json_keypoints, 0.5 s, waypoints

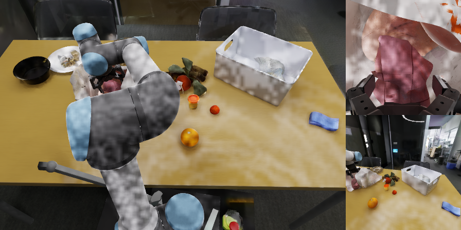R 475 383 111, 7 -12 -99, 52 -84 14, 85. Camera -214 -2 852, 61 10 -78, 16 -99 -1
{"arm": {"points": [466.3, 397.7, 229.5, 447.8, 427.4, 103.3, 502.1, 339.1, 118.1]}}

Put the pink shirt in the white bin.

{"arm": {"points": [468.1, 387.8, 194.7, 448.9, 417.2, 68.6, 503.4, 328.8, 83.3]}}
